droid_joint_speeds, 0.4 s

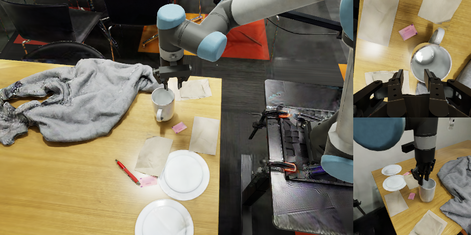R joints -207 -67 107 -130 -90 -131, 563 -135 174, -1 0 -100, 97 24 0, 36. Camera 482 434 878, 6 -52 -85, -99 -12 0

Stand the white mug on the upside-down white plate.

[0.00, 0.03, 0.03, -0.07, 0.00, 0.00, 0.58]
